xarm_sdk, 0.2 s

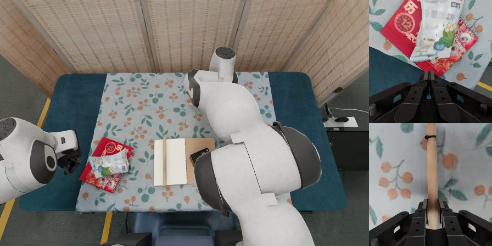R 678 -166 52, 1 2 -100, -100 -7 -1, 15. L 366 393 152, 0 0 -100, -93 -37 0, 1. Camera 194 -26 878, 41 0 -91, -3 -100 -1
right.set_servo_cartesian([678.2, -165.7, 52.2, -179.2, 1.2, -86.0])
right.set_gripper_position(147)
left.set_servo_cartesian([366.3, 393.4, 152.3, 179.7, 0.0, -68.4])
left.set_gripper_position(14)

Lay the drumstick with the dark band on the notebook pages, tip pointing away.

right.set_servo_cartesian([667.3, -168.2, 66.9, -180.1, 0.1, -85.9])
right.set_gripper_position(2)
left.set_servo_cartesian([366.5, 393.5, 152.3, 179.7, 0.1, -68.5])
left.set_gripper_position(2)
